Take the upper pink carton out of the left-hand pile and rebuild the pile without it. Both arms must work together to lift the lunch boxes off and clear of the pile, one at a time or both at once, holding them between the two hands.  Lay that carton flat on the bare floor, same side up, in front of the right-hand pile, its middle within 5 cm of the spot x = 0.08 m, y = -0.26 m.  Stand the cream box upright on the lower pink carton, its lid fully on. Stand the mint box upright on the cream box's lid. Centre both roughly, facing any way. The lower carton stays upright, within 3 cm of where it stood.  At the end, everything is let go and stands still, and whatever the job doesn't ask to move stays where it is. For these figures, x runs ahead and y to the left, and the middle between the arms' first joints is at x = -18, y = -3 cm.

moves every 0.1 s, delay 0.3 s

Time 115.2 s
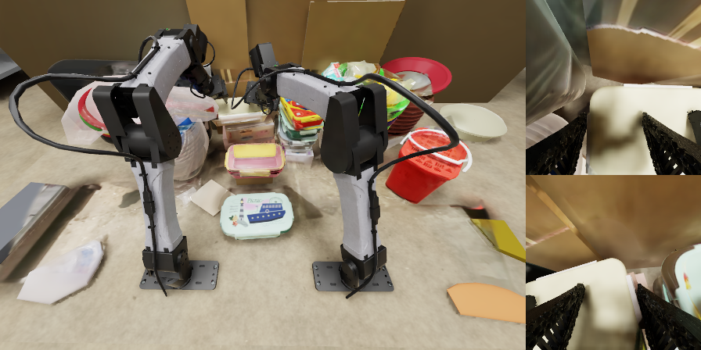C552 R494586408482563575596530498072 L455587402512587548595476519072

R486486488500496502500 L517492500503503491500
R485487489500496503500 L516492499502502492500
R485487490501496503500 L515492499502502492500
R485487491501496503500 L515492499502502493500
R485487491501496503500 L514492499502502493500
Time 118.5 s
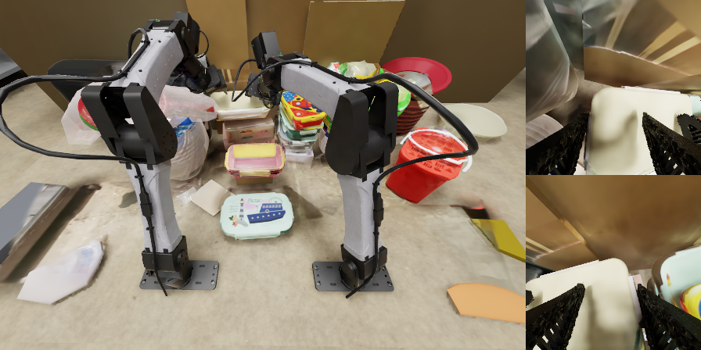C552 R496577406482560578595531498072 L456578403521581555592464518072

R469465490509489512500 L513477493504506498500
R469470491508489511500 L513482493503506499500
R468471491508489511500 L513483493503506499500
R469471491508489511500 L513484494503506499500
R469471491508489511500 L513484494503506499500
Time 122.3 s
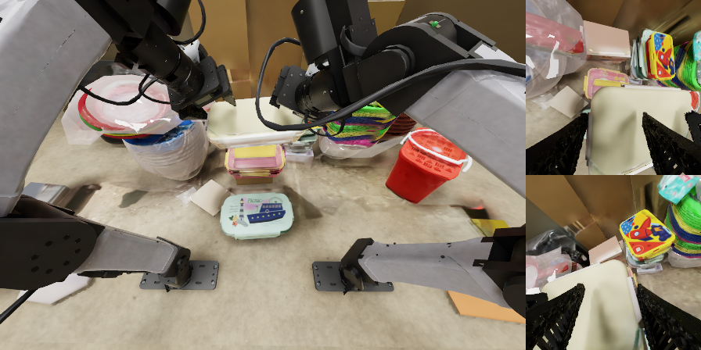C552 R514555337480559578591540493072 L474559336531583547591460511072

R477518480505501517500 L509512498514502497500
R477519480505502518500 L509512499514502497500
R478508489505501518500 L510501507514501497500
R478509491505502518500 L511503510514501496500
R478513491505502518500 L511506510514501496500
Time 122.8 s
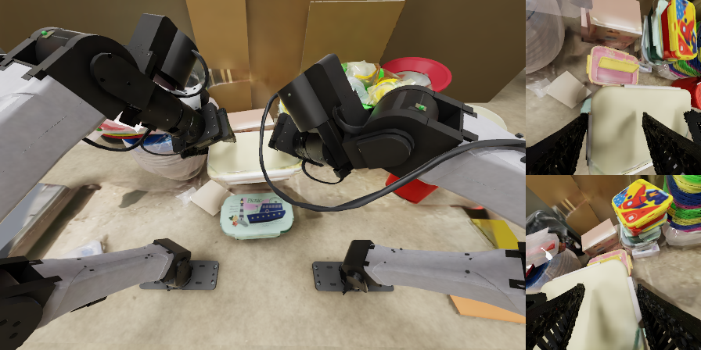C552 R514570325481560578591540492072 L473573324531583546591460509072

R477522486504502518500 L511515506513501496500
R477525488504502519500 L511517507513501495500
R478525493504502519500 L512517512514500495500
R478522497505502520500 L512514516515500494500
R479521500505502520500 L513512519515500494500
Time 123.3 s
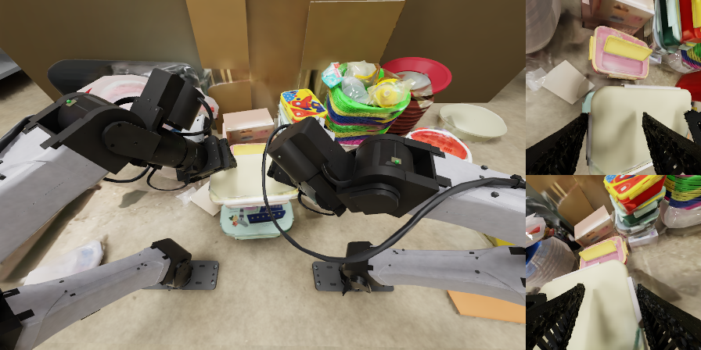C552 R513584318482560578591540490072 L473587317532583546591460508072

R478517501505502521500 L513509521515500494500
R478513502505502521500 L513505523516500494500
R477508503505501520500 L513499524516500495500
R476502504506501519500 L512493525516499495500
R476498505506501519500 L512489526516499495500
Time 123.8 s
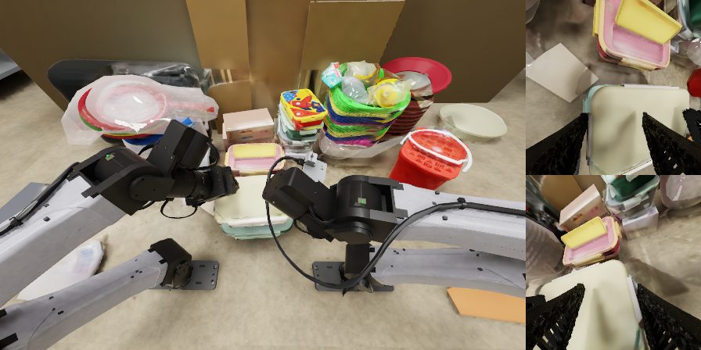C552 R513598316482561578591541489072 L473601314533583545591460508072

R476496505505500518500 L512486525515500495500
R476495505505500518500 L512485524515500495500
R476494505504500518500 L512484524515500495500
R476495504504500518500 L512484524514500495500
R476495504504500518500 L512486522514501495500
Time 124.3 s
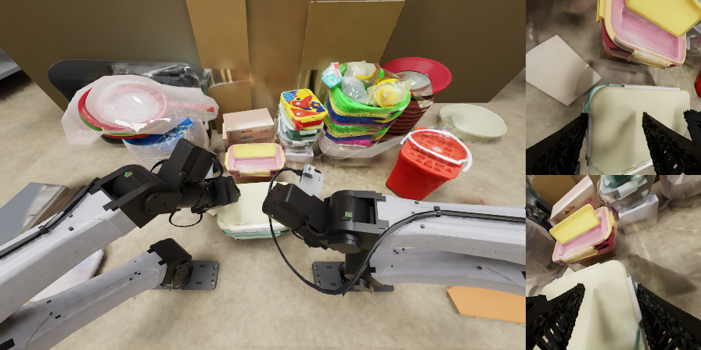C552 R514605316483559579590542489072 L473607315532582547591460509072

R475495504504499518500 L512487521513501495500
R475492503504499519500 L511486520512501496500
R474488503504499519500 L511485519511501496500
R474487503503498519500 L510485519510501497500
R474487503503498519500 L510485519510501497500
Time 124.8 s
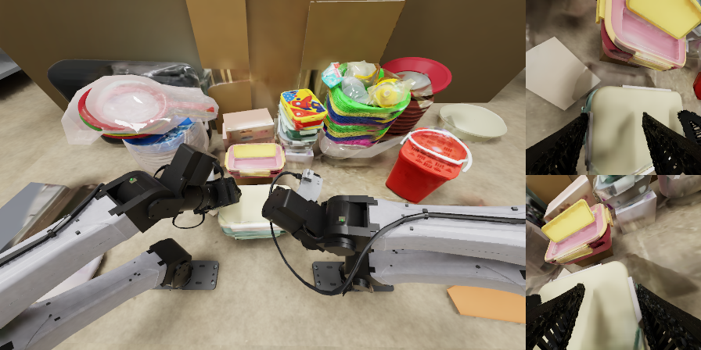C552 R514608316484558580590541488072 L474608316533580550590458508072

R474487503503498519500 L510485519510501497500
R474487503503498519500 L510485519511501497500
R474487503503498519500 L510485519511501497500
R474487503503498519500 L510485519510501497500
R481489503502498514505 L504486518510500501505
R488490503502498509505 L498486518509498504505
R495493503501498503508 L491487517508497508508
R503495503500498498506 L484489517507495512506
R516498504501500490514 L473490515506493518514
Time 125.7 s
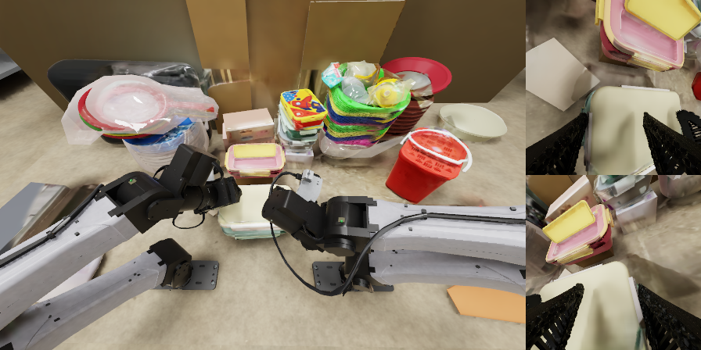C552 R513607316483558580590543488078 L474608316534579550590457507078

R529502505501502484511 L462494514505490523511
R528503505501503484506 L465496510504491521506
R522503504501502487500 L469501507503492519500
R514491502501501491500 L474491507502494516500
R510480502501500493500 L477480507503495514500
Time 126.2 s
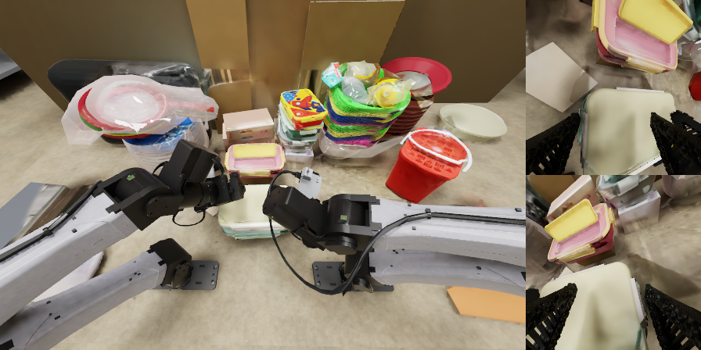C552 R515607316485560579592538489093 L474606317532580551591459508093

R509464503501500494500 L479462509503495513500
R511455502500500494500 L480452508502495512500
R514446507500501493500 L480445511500495512500
R516443511499501491500 L479443513499495513500
R517448524498500488500 L480448523497495514500
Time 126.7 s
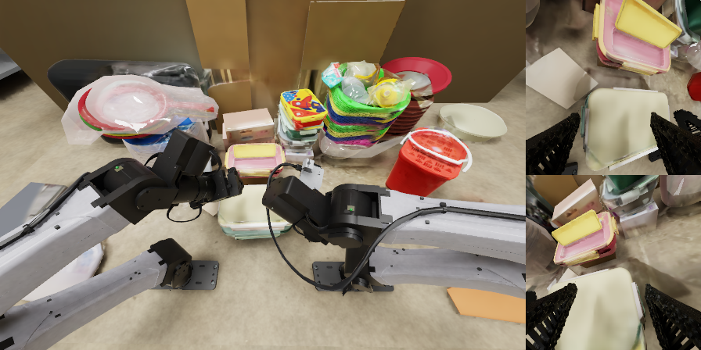C552 R513593317482559579591541490093 L475593318533579552590457507093

R516456533497499485500 L480453532496494516500
R514467543496497483500 L481462542496494517500
R509472547495494483500 L482467546495495517500
R504480544496493485500 L479477544497495517500
R501484539497492488500 L477482540498495517500
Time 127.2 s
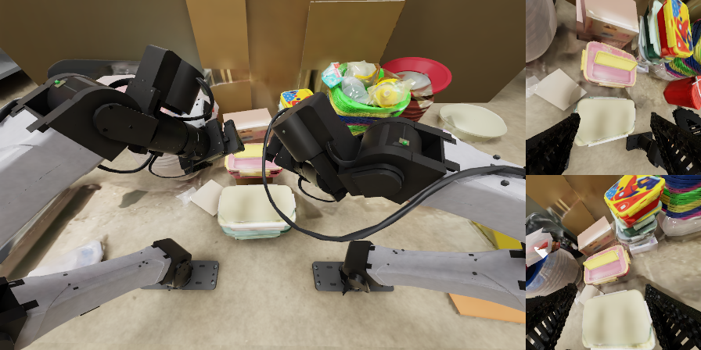C552 R515568331486559579591540486093 L478569329533580550589456511093

R500488535498493489500 L476488536498496517500
R502494524498494491500 L475495527498496517500
R502496527500496491500 L473499529500496516500
R500496531501497491500 L471501532500495517500
R498493541503498492500 L471497541502494517500
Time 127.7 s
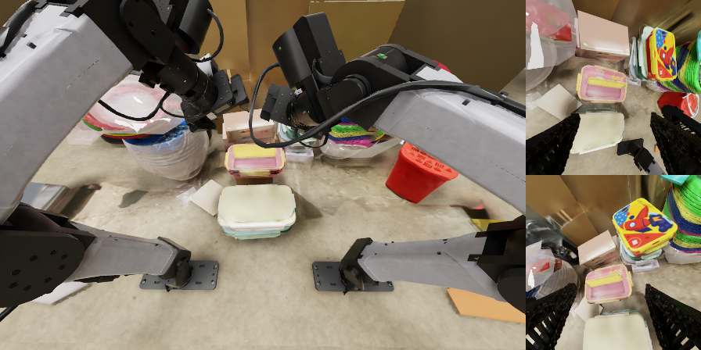C552 R513560346487562577594533490093 L479559343531581550590458514093

R499495533503498493500 L473500535501495516500
R498495535505498495500 L471504534502495517496
R496494538506499495500 L467505536503494517500
R493492548508499496500 L466504543504494517500
R495495539507500496500 L468506537503494516500
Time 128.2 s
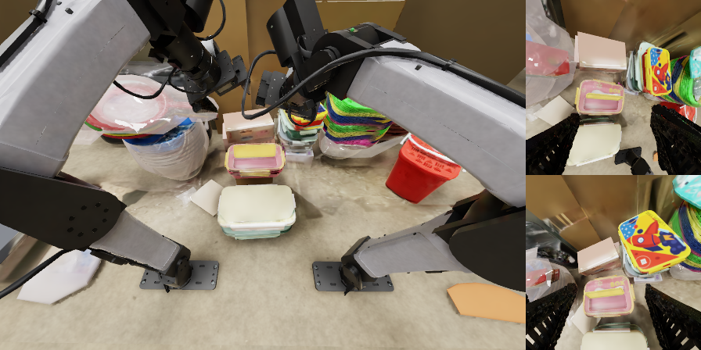C552 R510559357487563577596528493093 L478556354528581551590459515092

R496495539508500496500 L469506540504494517500
R495493541509500496500 L468504543506494516500
R493491549510500497500 L466502551507493516500
R497494540508500497500 L467504543506493516500
R496497540507500496500 L467506544506493516500
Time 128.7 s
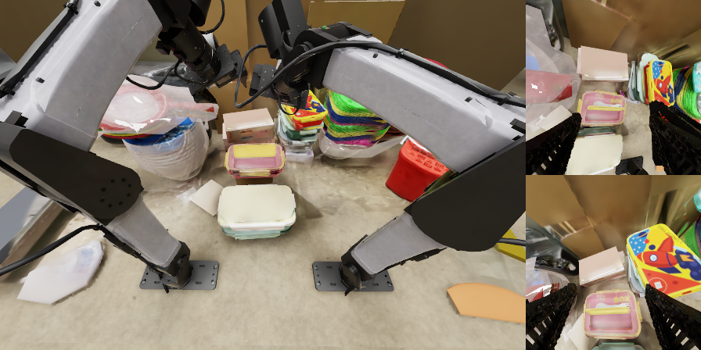C552 R505558371487559580596526496093 L476555365526580554591461516090

R494497541507500496500 L466508545506493516500
R490497548508500496500 L464507551506492516500
R493501538507500496500 L467509543505493516500
R493507532504500496500 L469516536502494516500
R493509526502500495500 L467519529500494516500
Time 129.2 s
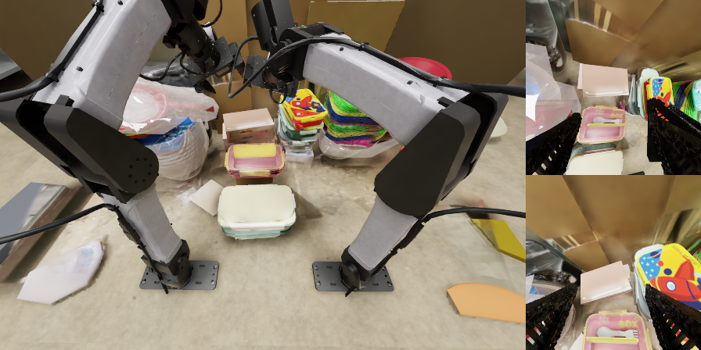C552 R501558387488554583597524498093 L472555379522578559590461518089

R491509525502500496500 L467519529500494515500
R493512522501500495500 L469522527498494515500
R496512517500500495500 L472522523498495515500
R496510514500500496500 L474520519498496514500
R496509510500500496500 L475520515497496514500
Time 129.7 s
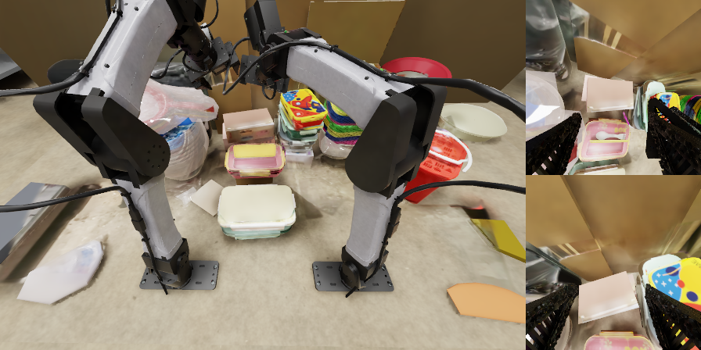C552 R497562395489554583597522498093 L467559387518578559590463522089

R496510508499500496500 L476520514497497513500
R496511508499500496500 L476521514497497513500
R495512507498500496500 L477523513496497513500
R495513506498499496500 L477523513496497513500
R496511505499499496500 L478521512496498513500
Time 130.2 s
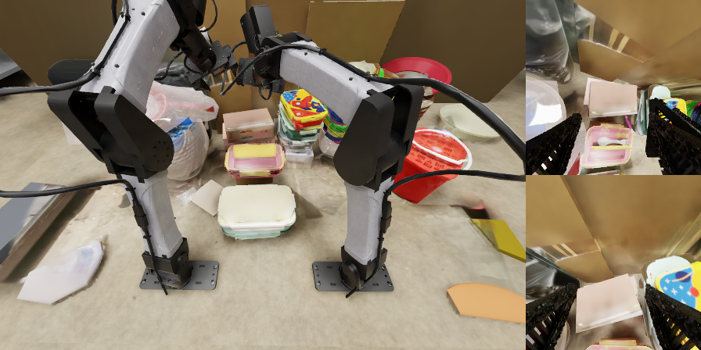C552 R495564398490555583598521498093 L466561389517579559590463524089

R497509503499499496500 L480519511496498513500
R498506502500500497500 L480517509497498513500
R498506502500499497500 L480517508497498512500
R498506502500499497500 L480517507497498513500
R497506502500499497500 L480517507497498513500
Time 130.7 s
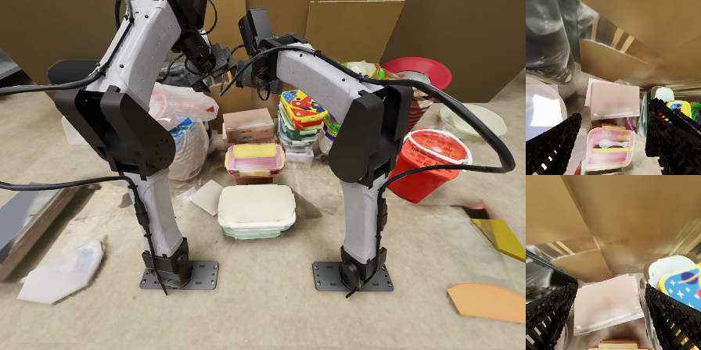C552 R495566399491556582598520497093 L465562390516580558590464524089

R497506502 L481517507497497512500
R498503501 L482514505497497510500
R498500500 L485508502498496509500
R498497500 L487501499500497507500
R498497500 L490498499501497505500
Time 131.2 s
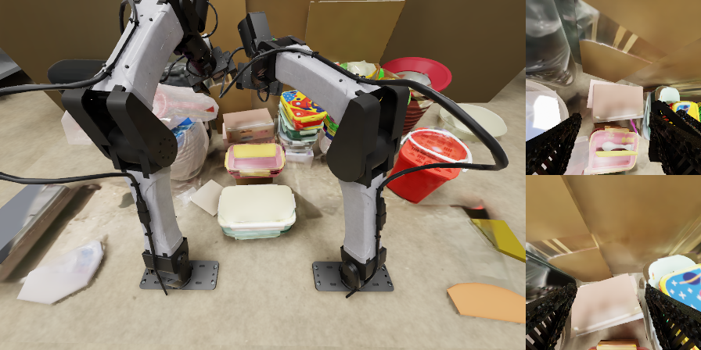C552 R495568400492557582598517497093 L463567392513582555592469524089

R500498501 L493497499501497503500
R501498501 L496497498
R502498501 L498497498
R503499501 L499497498
R503500500 L500497498
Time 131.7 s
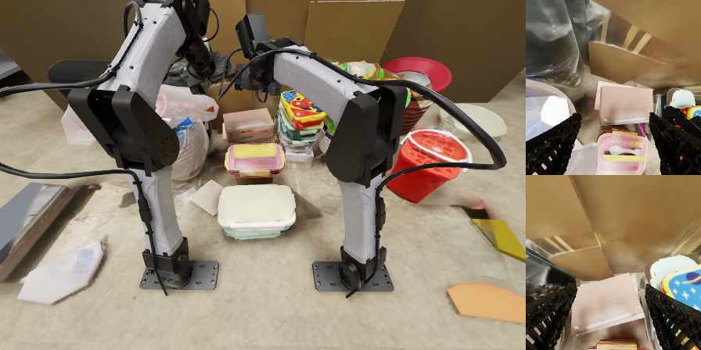C552 R493568399491557582598517499093 L461567393507583555593475526089

R503500500 L500497498
R503500500 L501497498
R503501500 L501497498
R503501500 L501497498
R503501500 L501497498
R503501500 L500497499
R503501500 L501497499
R503500500 L501497499
